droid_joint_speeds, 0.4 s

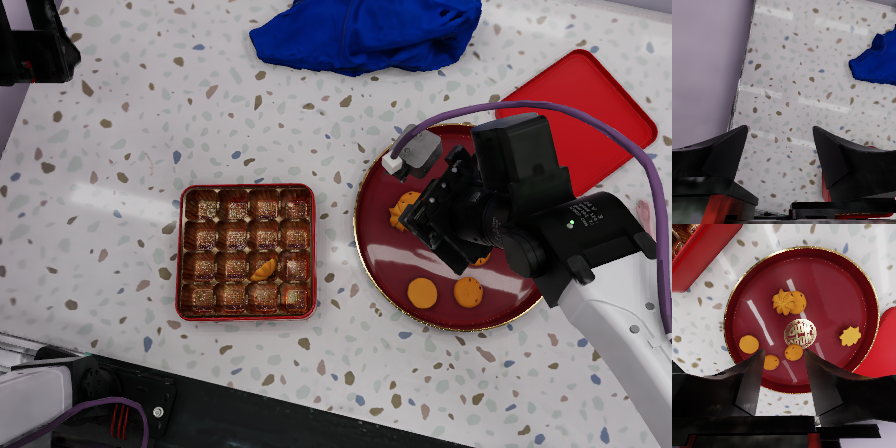R joints 32 97 76 -45 -12 -32, 309 -91 114, 23 40 -89, 91 -41 5, 56. L joints 18 83 78 -41 4 4, 371 416 219, 68 15 -72, 22 -98 1, 89. Camera 145 19 735, 21 4 -98, 22 -97 1

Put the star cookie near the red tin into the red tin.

[-0.20, 0.31, 0.34, -0.43, 0.21, -0.31, 0.37, 0.00, 0.00, 0.00, 0.00, 0.00, 0.00, 0.00]
